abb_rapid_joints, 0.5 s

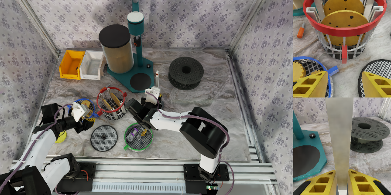R joints 55 106 58 -5 67 48, 349 -82 117, 89 -35 -31, -35 -93 4, 12. L joints 14 58 23 -23 47 50, 239 245 90, 54 -60 -59, -75 -66 0, 43. Camera -84 -49 877, 48 2 -88, 1 -100 -2
T_ROB_R: MoveAbsJ [54.6,106.3,57.9,-4.8,67.3,48.0], vmax, fine, tool0;
T_ROB_R: g_MoveTo 11.9;
T_ROB_L: MoveAbsJ [13.8,58.5,23.1,-23.1,46.7,50.1], vmax, fine, tool0;
T_ROB_L: g_MoveTo 43.5;

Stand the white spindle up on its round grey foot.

T_ROB_R: MoveAbsJ [55.6,105.9,57.7,-0.7,70.8,47.0], vmax, fine, tool0;
T_ROB_R: g_MoveTo 0.0;
T_ROB_L: g_MoveTo 43.7;
